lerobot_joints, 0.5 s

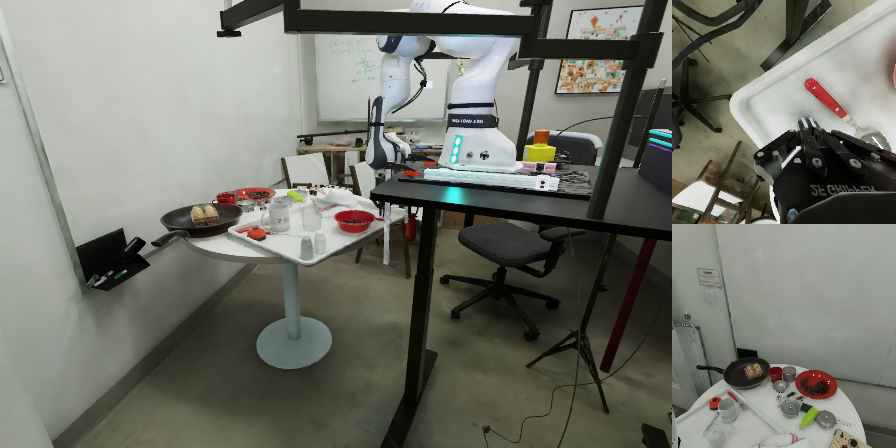R joints -35 68 0 -122 0 189 5, 351 -244 21, 0 0 -100, 64 77 0, 3. Camera -173 1008 473, 49 -80 -35, -86 -52 -1
{"j1.pos": -35.1, "j2.pos": 68.0, "j3.pos": 0.1, "j4.pos": -121.8, "j5.pos": 0.4, "j6.pos": 189.4, "j7.pos": 5.1, "grip.pos": 3}

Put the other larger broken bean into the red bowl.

{"j1.pos": -22.5, "j2.pos": 51.8, "j3.pos": 1.5, "j4.pos": -139.0, "j5.pos": 7.2, "j6.pos": 190.3, "j7.pos": 13.4, "grip.pos": 0}
